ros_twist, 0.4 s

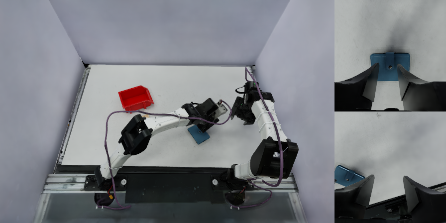R 276 -351 131, 29 -16 -94, -45 -89 1, 60. L 274 -188 73, 30 -50 -81, -87 -49 -1, 36. Camera -164 9 946, 51 0 -86, 0 -100 0

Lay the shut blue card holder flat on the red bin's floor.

right_twist: {linear: {x: 0.000, y: 0.002, z: 0.000}, angular: {x: -0.01, y: 0.00, z: 0.00}}
right_gripper: {position: 0.060}
left_twist: {linear: {x: 0.000, y: 0.000, z: 0.006}, angular: {x: 0.01, y: 0.00, z: 0.00}}
left_gripper: {position: 0.036}
